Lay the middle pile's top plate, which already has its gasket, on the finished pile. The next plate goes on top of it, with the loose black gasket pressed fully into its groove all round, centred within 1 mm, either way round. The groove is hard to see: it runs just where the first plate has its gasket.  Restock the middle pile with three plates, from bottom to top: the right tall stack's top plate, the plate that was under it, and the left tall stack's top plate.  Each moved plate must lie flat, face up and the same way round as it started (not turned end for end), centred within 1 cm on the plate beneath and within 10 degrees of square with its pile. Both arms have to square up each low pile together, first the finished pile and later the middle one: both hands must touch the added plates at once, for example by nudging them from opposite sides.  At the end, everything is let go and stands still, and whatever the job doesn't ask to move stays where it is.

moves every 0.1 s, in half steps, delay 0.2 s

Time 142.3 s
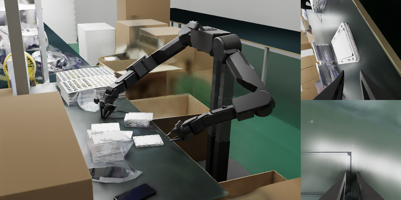C520 R428705738467590471434500575019e487632810 L521695652425557533552582477028e626633626

R504508499
R504508499
R504508499
R504508499501500498495
R504508499501500498495
R502508501501502498491
R504508501501502498492
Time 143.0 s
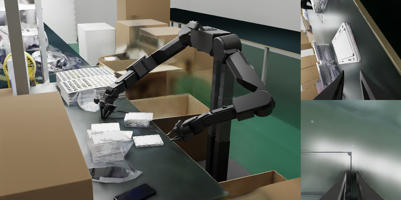C520 R428705738467590471434500575017e487632810 L521695652424556533552583478028e626633626

R506504502501500498494
R504504506501500498495
R502504507
R502504507
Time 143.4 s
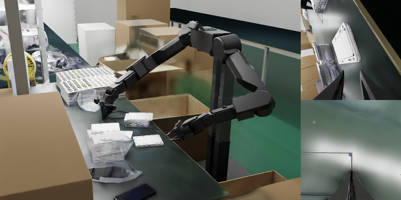C520 R428705738468590471433500575002e486632809 L521695652424556533552583478028e626633626

R501504509
R502504507
R502504507
R502504507
R502504507502502501505
R502502505
R503502503
hold
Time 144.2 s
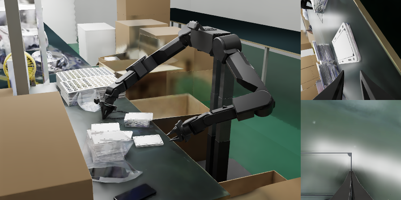C520 R428705738467590471434500575000e487632809 L521695652424556533552583478028e626633626

R501502503
R501502503
R501504503
R501502503
R501500503
R501498503
R501492504
R501486504
R497474503
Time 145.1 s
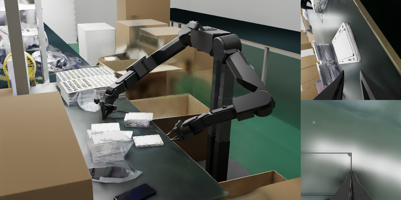C520 R428705738467590472434500575000e487632809 L521695652424556533552583478028e626633626

R494466500
R489462494
R486462491
R484466490494500504500
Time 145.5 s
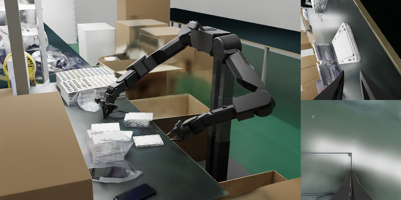C520 R430704739469591474434499575001e487632811 L521695652424556533552583478028e626633626

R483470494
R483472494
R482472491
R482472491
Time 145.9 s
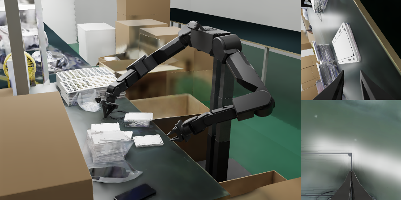C520 R431704739469591473434500575000e487632812 L521695652424556533552583478028e626633626

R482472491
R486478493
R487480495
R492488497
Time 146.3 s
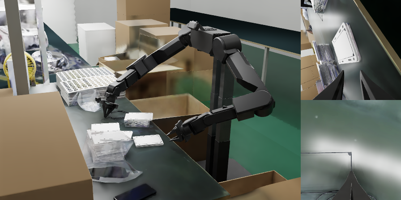C520 R430703739469591473434500575000e487631812 L521695652424556533552583478028e626633626

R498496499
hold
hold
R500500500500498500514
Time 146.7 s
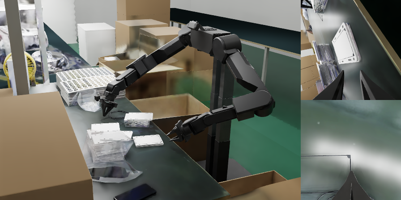C520 R429701739468591472434500575000e486631812 L521695652424556533552583478028e626633626

R501500503500498500506
R504502506500498500506
R510504508
R515506505501496498509
R516510504501496498507
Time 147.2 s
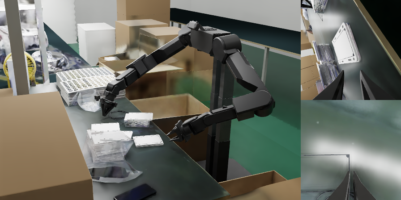C520 R429700739468590472434500575007e486630813 L521695652424556533552583478028e626633626

R514516503501496498506
R515522505
R514528507
R512532507
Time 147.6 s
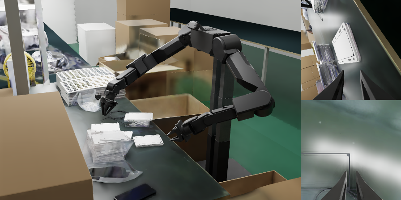C520 R429700739468590471432500574016e486630814 L521695652424556533552583478028e626633626

R510528508
R508528507
R509530503
R509532503
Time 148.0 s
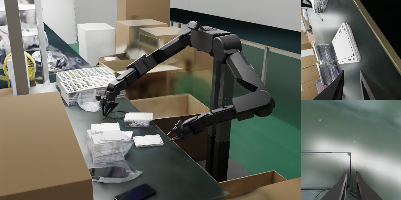C520 R430701740468590470432500573016e487631814 L521695652424556533552583478028e626633626

R512530502
R513524498
R515522495
R515520495
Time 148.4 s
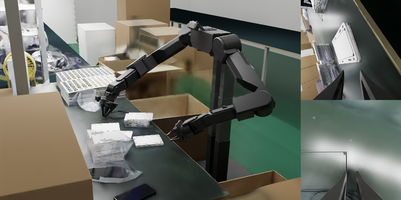C520 R429703741468590470433500574016e487631814 L521695652424556533552583478028e626633626

R515520495
R515520495
R513518494
R507508492
R501502496
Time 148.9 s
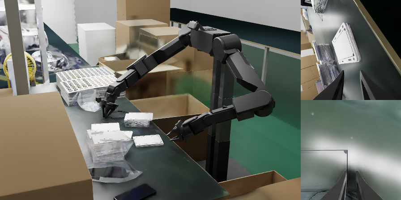C520 R430705741469590471433500574016e487632814 L521695652424556533552583478028e626633626

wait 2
R501502498500500500495
R501502498500500500495
R501502496500500500494
R503502497500500500495
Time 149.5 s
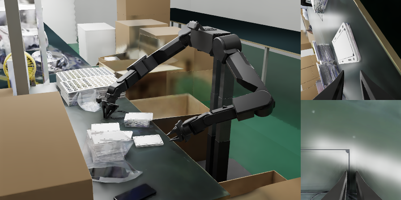C520 R431705741469590471432500574014e487632813 L521695652424556533552583478028e626633626

R503502497500500500495
R503502499500500500495
hold
hold
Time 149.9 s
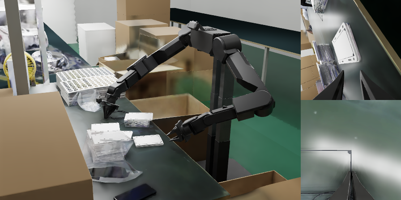C520 R431705740469590471432500573002e487632813 L521695652424556533552583478028e626633626

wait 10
R499498502
R499496502
R496486499
R495478496
R491470497
R488462493
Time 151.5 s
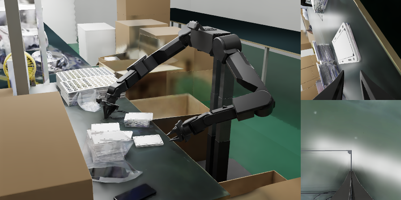C520 R431705740469591471432500574001e487632813 L521695652424556533552583478028e626633626

R486462493
R482460491
R485468495
R488474498
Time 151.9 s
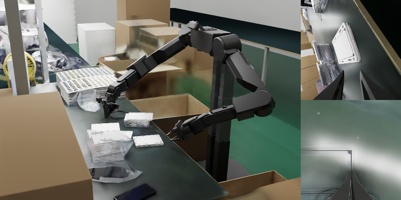C520 R432704739470591472432500573001e487632813 L521695652424556533552583478028e626633626

R488478498
R487478500
R487478500
R487478500
R489482500
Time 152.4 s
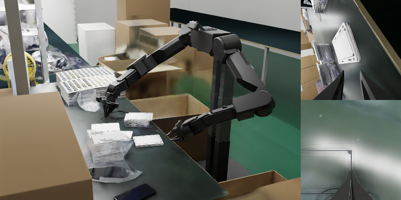C520 R431703739470591472432500573001e487631813 L521695652424556533552583478028e626633626

R492490505
R495496507
R497498503
hold
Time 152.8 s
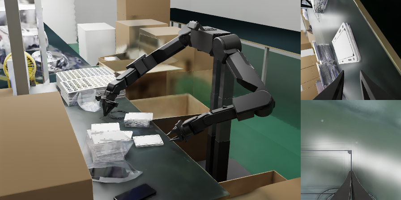C520 R430701739469591471432500573001e486630813 L521695652424556533552583478028e626633626

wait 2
R505484498500496500500
R512468496501492503500
R523440489501484504500
R536426483502476505500
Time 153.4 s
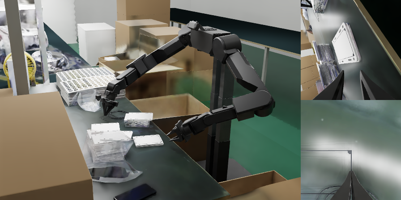C520 R431699739470591471431500572001e486629814 L521695652424556533552583478028e626633626

R547436475502468507500
R559460472503464510500
R568488476506464506500
R571496479504462506500
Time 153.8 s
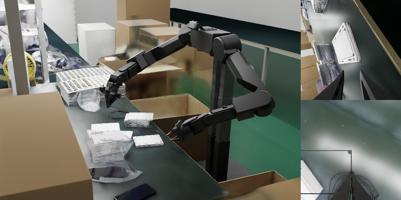C520 R437685736471590467420497561001e485625819 L521695652424556533552583478028e626633626

R563494478504464508500
R562492480504464508500e504502508
R564492476504464508500e503504503
R563496478501468504500
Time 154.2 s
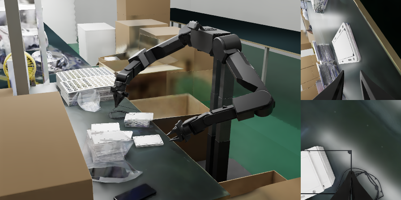C520 R450683731476590463408491538001e485623821 L521695652424556533552583478028e626633626

R543502488501478503500
R534506495503482503500
R534508495502482505500
R534504493501482503500
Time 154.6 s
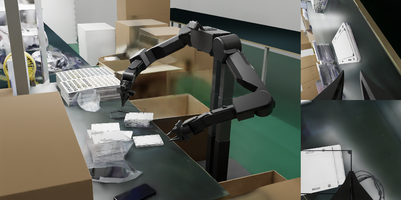C520 R459681727480589459403487519001e485623822 L521695652424556533552583478028e626633626

R530504494501486503500
R518508498503490503500
R516514497501492503500
R511516498501494503500
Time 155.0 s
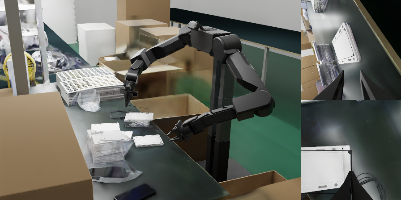C520 R464681725482589457402485509001e485623822 L521695652424556533552583478028e626633626

R515516499502494501500
R513522498
R511524500
R508520501
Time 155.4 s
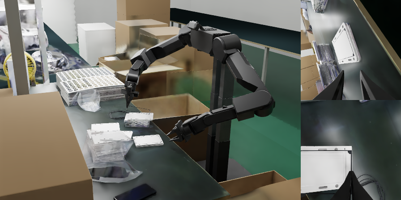C520 R465682725482588456402483506001e485623821 L521695652424556533552583478028e626633626

R510518502
R511518500
R511518500
R508516503
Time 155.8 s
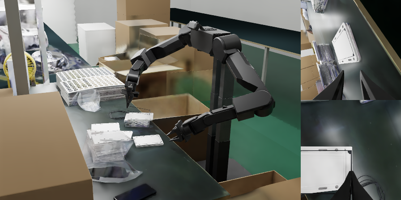C520 R466682724482588456402482505001e485623821 L521695652424556533552583478028e626633626

R503508499
hold
hold
R501500496
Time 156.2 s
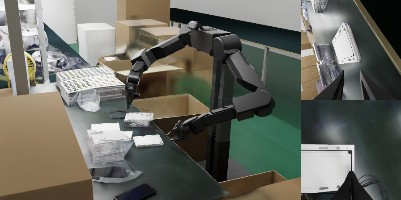C520 R466684725483588457402483505001e485624821 L521695652424556533552583478028e626633626

hold
hold
hold
R503504499
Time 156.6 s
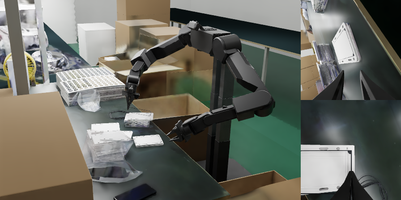C520 R466684725483588457402483505001e485624821 L521695652424556533552583478028e626633626

R506508500
R508514501
R509516503501498498500
R508510503
R504508501
R506510502
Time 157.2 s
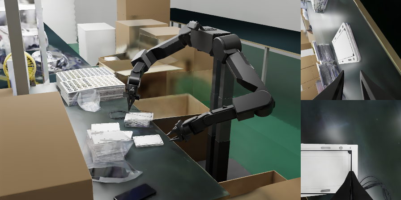C520 R468687725483589457401483504001e486625821 L521695652424556533552583478028e626633626

R506508502
R504504501
hold
hold
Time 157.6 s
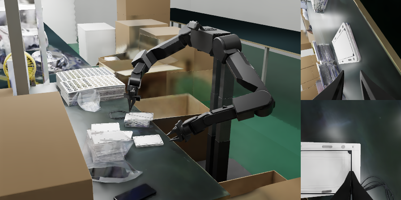C520 R469688725484589457401484503001e486626821 L521695652424556533552583478028e626633626

R498500499
hold
R498504499
R496508501
R497508501
R497508501
R499508502
R499506502
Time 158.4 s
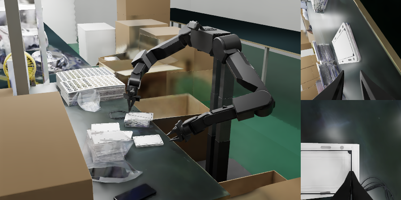C520 R468689725483588456401483504001e486626821 L521695652424556533552583478028e626633626

R501506503
R501506503
R499506502
R501504503
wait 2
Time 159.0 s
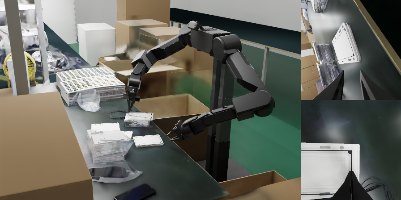C520 R468689725484588456401484504001e486626821 L521695652424556533552583478028e626633626

hold
R500502500
R502504501
R501504503
R502506501
R501506503
R501504503
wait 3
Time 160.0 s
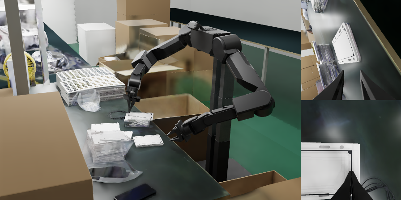C520 R468690725483588456401483504001e486626821 L521695652424556533552583478028e626633626

hold
R502504501
R500504500
R498506499
R497510501
R497512501
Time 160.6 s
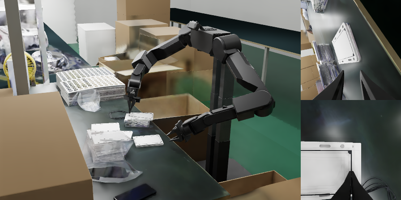C520 R469691725484588456401484504001e487626821 L521695652424556533552583478028e626633626

R497512501
R498510499
R498506499
hold
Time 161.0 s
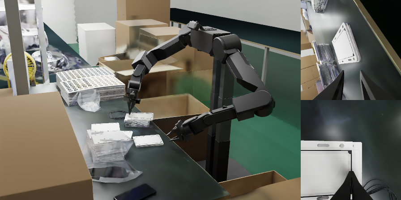C520 R468693726483588456401484504001e487627821 L521695652424556533552583478028e626633626

hold
hold
hold
hold
hold
hold
R498498499
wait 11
R499498497
hold
hold
hold
hold
hold
R501498498
R501496498
hold
hold
hold
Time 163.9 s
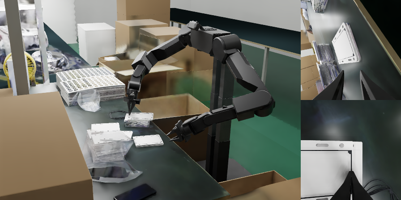C520 R468694726484589457401484504001e487627820 L521695652424556533552583478028e626633626

hold
R501496498
R501494496
R501494496
R501496498
R501496498
R501496498
R501496498
hold
R499496497
R497496497
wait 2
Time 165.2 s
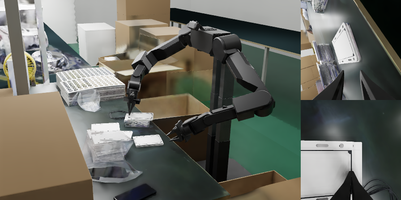C520 R468693725484589457401484504001e487627820 L521695652424556533552583478028e626633626

hold
hold
R500502500
R501502503
hold
hold
R499502502
R499502502
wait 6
R501502503
R501504504
R501502504
R499502504
R499502504
R499502504
R499500504
R499500504
hold
R499502502
R499502504
R499504504
R501504504
R501504504
R501504504
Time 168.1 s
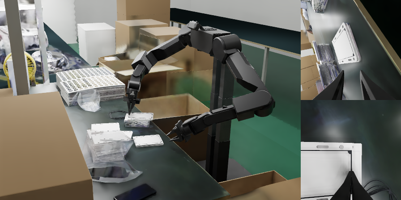C520 R468693725484588456401484504001e487627820 L521695652424556533552583478028e626633626

R499504504
R501504504
R501504504
R501504504
R501504504
R501502504
R499502504
hold
hold
hold
R499500502
R501500503
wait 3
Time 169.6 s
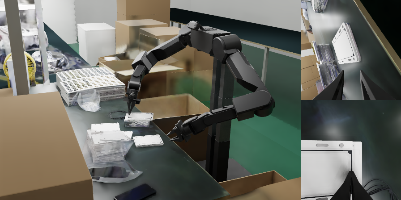C520 R468694726484588456401484504001e487627820 L521695652424556533552583478028e626633626

hold
hold
R499498497497498501500
hold
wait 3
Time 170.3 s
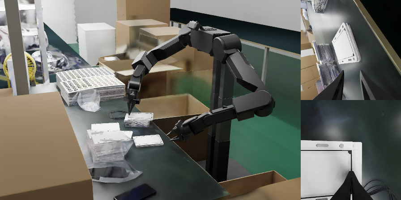C520 R468694725483588456401483504001e487627820 L521695652424556533552583478028e626633626

R500498500500500500508
R500500500500500500508
R498500499500500500506
hold
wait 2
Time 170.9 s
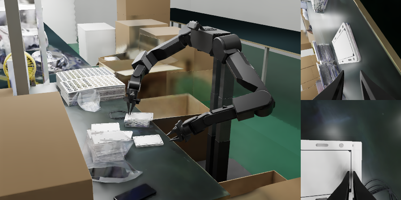C520 R468694726483588456401483504006e487627821 L521695652424556533552583478028e626633626

R501494498
R501490498
R501482498
R503474499
R499474497
R496474494
R495480496
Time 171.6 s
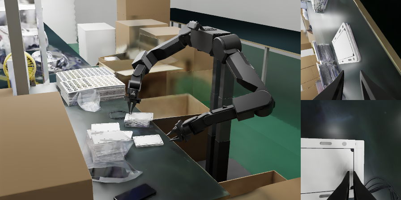C520 R469693726485589457401484503006e487627821 L521695652424556533552583478028e626633626

R496486494
R495488496
R495488496
R495490496
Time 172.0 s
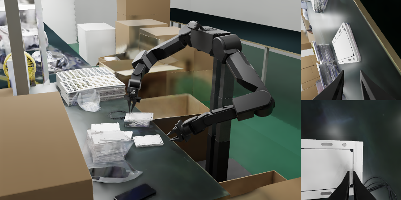C520 R469691726485589457401484503006e487626821 L521695652424556533552583478028e626633626

R495488496
R497492497
R498494499
hold
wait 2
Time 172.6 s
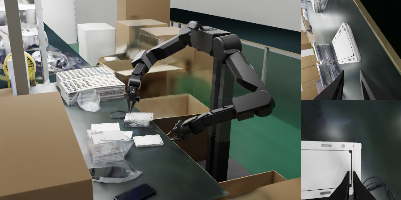C520 R469690726484589456401484503006e486626821 L521695652424556533552583478028e626633626

hold
R509502503508500496500
R521502507515502495500
R536502507522500491500
R553504506530498487500
R558506499532498488500
R566506494531496486500
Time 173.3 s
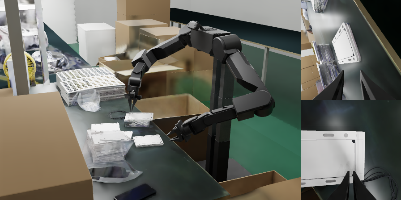C520 R471690731487595471401488505006e486625820 L521695652424556533552583478028e626633626

R561508496528496487495
R554510498526496488495
R537518492516496491500e485488459
R522526487506496496500e485482465
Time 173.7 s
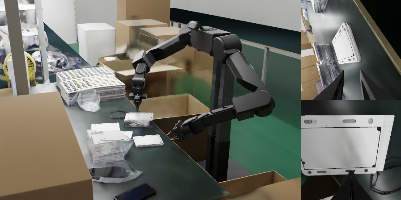C520 R481691734497600495400497505000e484625814 L521695652424556533552583478028e626633626

R504518495506496502500
R505516498
R507494486
R506474477e481464470
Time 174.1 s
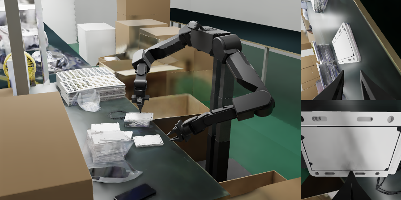C520 R485693734499600499400499503000e482622810 L521695652424556533552583478028e626633626

R503476444e475460440
R499486425499494504500
R511506423
R506514453
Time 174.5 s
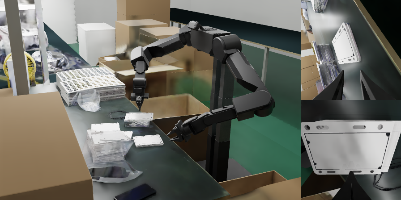C520 R484689729499600500400499504000e479617805 L521695652424556533552583478028e626633626

R500516466e493484449
R501518467e493478449
R495512466504496506500
R500512470
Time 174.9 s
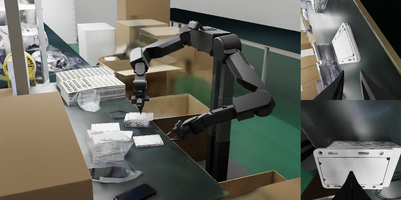C520 R485690720501600499400501504000e478617795 L521695652424556533552583478028e626633626

R500512481
R502518490e499488474
R505522493e499488474
R499520496
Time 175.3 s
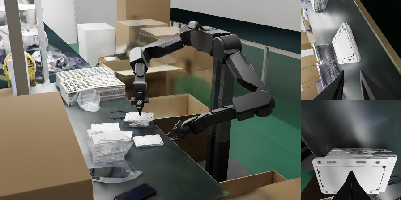C520 R485691716500600499400500504000e478615790 L521695652424556533552583478028e626633626

R501516492
R504518495
R506520494
R506518494e500498481
